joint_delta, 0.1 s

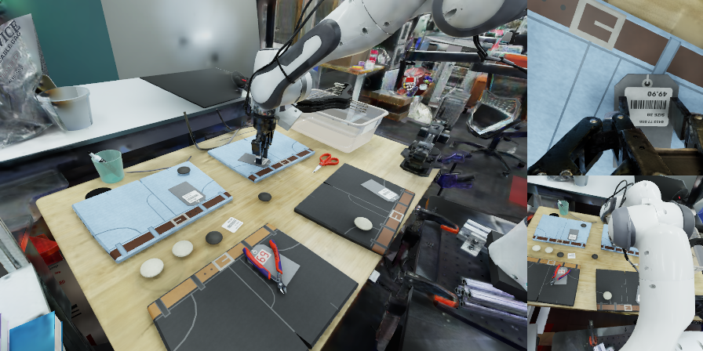R joints 5 51 -12 -85 15 135 -24, 707 -48 34, 0 1 -100, -17 98 1, 42. Camera 308 608 481, 42 -71 -56, -83 -55 7

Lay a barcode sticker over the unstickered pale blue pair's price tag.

R500500500500500500500525
